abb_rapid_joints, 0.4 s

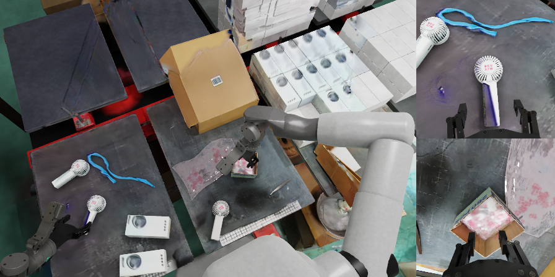R joints 106 46 -126 -98 23 23 62, 401 -212 81, -2 4 -100, 94 34 -1, 37. L joints 0 63 -3 -91 -24 37 -57, 448 395 79, 48 -43 -76, -66 -75 0, 72. Camera 121 66 1043, 39 -18 -90, -42 -91 0
T_ROB_R: MoveAbsJ [106.4,45.9,-125.5,-97.9,22.9,23.2,61.7], vmax, fine, tool0;
T_ROB_R: g_MoveTo 36.7;
T_ROB_L: MoveAbsJ [0.3,63.2,-2.7,-90.8,-23.6,36.7,-56.9], vmax, fine, tool0;
T_ROB_L: g_MoveTo 72.4;

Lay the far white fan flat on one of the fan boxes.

T_ROB_R: MoveAbsJ [110.5,46.6,-126.1,-99.1,24.3,23.1,63.8], vmax, fine, tool0;
T_ROB_R: g_MoveTo 72.4;
